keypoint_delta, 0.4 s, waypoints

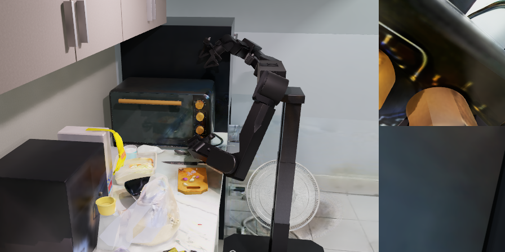R 76 376 2073, -77 63 9, -23 -40 89, 99. L 53 768 1865, 14 12 98, 59 79 -18, 39. Camera 839, 0 34 94, 100 0 0

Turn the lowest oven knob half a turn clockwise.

L500496500476505501526502496
